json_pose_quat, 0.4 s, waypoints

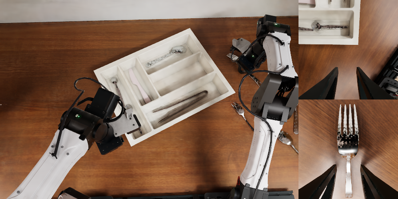R 503 -373 14, 3 1 -100, 59 -81 1, 44. L 203 134 137, 9 -18 -98, -90 -44 0, 35. Camera 27 35 894, 37 -2 -93, -3 -100 0
{"right": {"position": [0.503, -0.373, 0.014], "rotation": [0.000, 0.950, 0.311, 0.016], "gripper": 0.044}, "left": {"position": [0.203, 0.134, 0.137], "rotation": [0.052, 0.845, -0.526, 0.083], "gripper": 0.035}}

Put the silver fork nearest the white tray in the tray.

{"right": {"position": [0.503, -0.374, 0.018], "rotation": [0.004, 0.950, 0.311, 0.020], "gripper": 0.000}, "left": {"rotation": [0.052, 0.845, -0.526, 0.084], "gripper": 0.036}}
